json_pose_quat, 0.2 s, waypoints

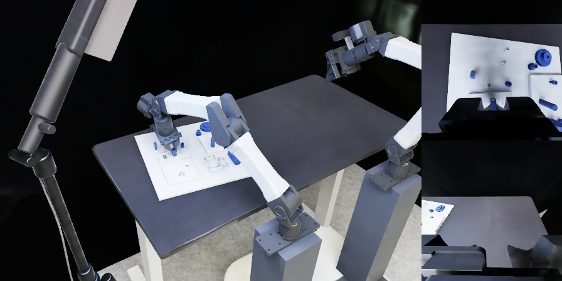R 339 -251 234, 77 0 -64, 1 -100 0, 74. L 495 371 40, 38 -27 -89, -16 -96 22, 10. Camera -520 848 886, 69 -43 -58, -53 -85 0
{"right": {"position": [0.339, -0.251, 0.234], "rotation": [0.000, 0.907, 0.005, 0.422], "gripper": 0.074}, "left": {"position": [0.495, 0.371, 0.040], "rotation": [0.127, 0.969, -0.054, 0.203], "gripper": 0.010}}

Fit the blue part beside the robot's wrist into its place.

{"left": {"position": [0.497, 0.373, 0.038], "rotation": [0.117, 0.970, -0.052, 0.207], "gripper": 0.000}}
